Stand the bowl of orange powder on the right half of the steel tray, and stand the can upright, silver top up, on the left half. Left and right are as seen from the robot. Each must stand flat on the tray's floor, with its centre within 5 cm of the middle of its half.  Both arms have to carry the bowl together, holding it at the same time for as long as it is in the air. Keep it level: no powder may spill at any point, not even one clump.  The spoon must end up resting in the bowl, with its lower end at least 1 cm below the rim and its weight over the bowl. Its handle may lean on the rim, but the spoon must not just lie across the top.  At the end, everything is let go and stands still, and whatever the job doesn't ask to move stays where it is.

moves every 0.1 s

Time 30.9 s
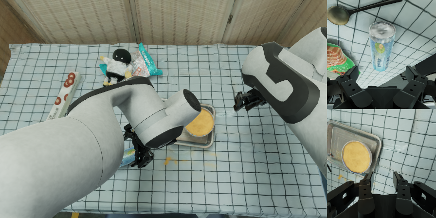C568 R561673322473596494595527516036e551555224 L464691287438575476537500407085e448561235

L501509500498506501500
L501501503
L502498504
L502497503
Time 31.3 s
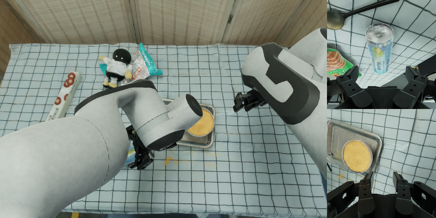C568 R561673322473596494595527517036e551555224 L464693287437574476534499406085e449562236

L502497503
L502497503
L502497503
L502498502
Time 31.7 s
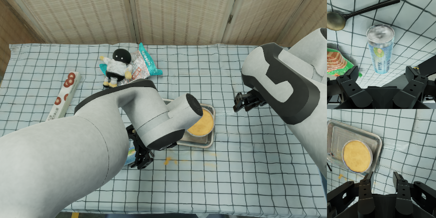C568 R561673322473596494595527517036e551555224 L464693288437574477534499406085e449562236

L501498501
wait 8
L498504498
L497507498
L494518498
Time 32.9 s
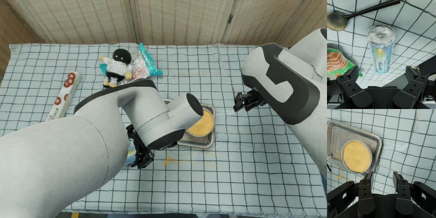C568 R561673322473596495595527517036e551555224 L464693288437574478533500406085e448562236

L493526498
L493528498
L494530498
L495529499
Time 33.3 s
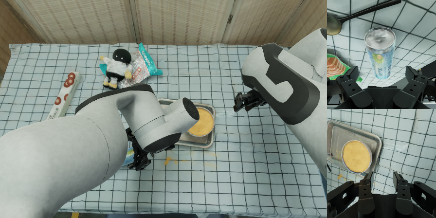C568 R561673322473596495595527517036e551555224 L463697287437575478532498405085e448563238

L496526500501497501500
L496523500502497501500
L497521501502497501500
L497519501502497501500
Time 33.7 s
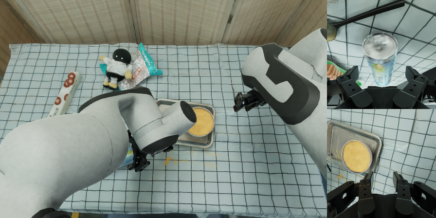C568 R561673322473596495595527517036e551555224 L462702287438575477532498405085e449565240

L498518500502497501500
L497518500502497502500
L498516500501497502500
L498514500501498501500
